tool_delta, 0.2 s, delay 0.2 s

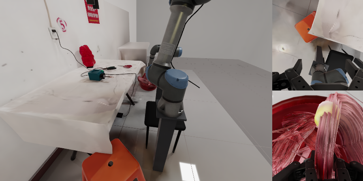R 288 917 1970, -25 97 -6, -94 -25 -24, 32. L -141 -56 449, 0 100 0, -15 0 99, 86. Camera 1159, 0 52 86, 100 0 0

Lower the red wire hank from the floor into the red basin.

R494489501504500497468 L500500500500500500501
